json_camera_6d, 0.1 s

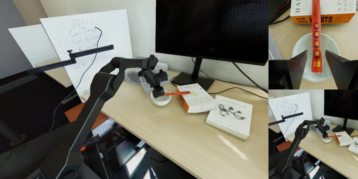R 167 15 686, 59 62 52, 4 62 -78, 41. Camera 516, -11 -81 -58
{"arm": {"position": [0.167, 0.015, 0.686], "rotation": [0.805, -0.481, -0.348, 0.036, 0.624, -0.781], "gripper": 0.041}}

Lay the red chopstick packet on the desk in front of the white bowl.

{"arm": {"position": [0.174, 0.023, 0.692], "rotation": [0.804, -0.485, -0.345, 0.039, 0.621, -0.783], "gripper": 0.041}}
